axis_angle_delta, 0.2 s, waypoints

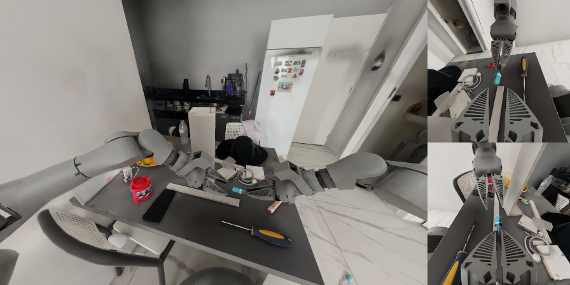R 396 -128 107, 36 68 -64, 93 -28 22, 10. L 408 -19 121, 10 -74 -67, -96 10 -26, 45. Base. Camera 38 26 524, 89 0 -46, 0 -100 0

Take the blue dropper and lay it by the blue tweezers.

right position: 0.0 0.1 0.1; rotation: 0.64 0.00 -0.77 1.0; gripper: 0.0
left position: -0.8 -2.2 1.0; rotation: 0.13 -0.51 -0.85 6.2; gripper: 4.6
base: 0.0 0.0 0.0
